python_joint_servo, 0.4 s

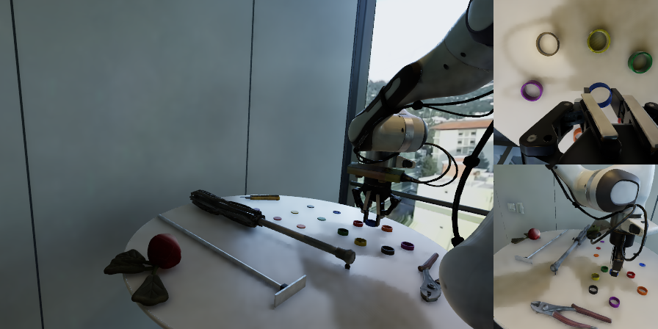R joints -27 -8 -19 -134 -2 128 41, 350 -347 56, 3 1 -100, 100 7 3, 32. Camera 18 470 347, 74 -66 -16, -66 -75 4
arm.servo_j([-0.464, -0.139, -0.323, -2.334, -0.039, 2.231, 0.719])
arm.gripper.move(0.032)

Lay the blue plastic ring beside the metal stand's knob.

arm.servo_j([-0.439, -0.513, -0.154, -2.627, -0.106, 2.131, 0.981])
arm.gripper.move(0.000)
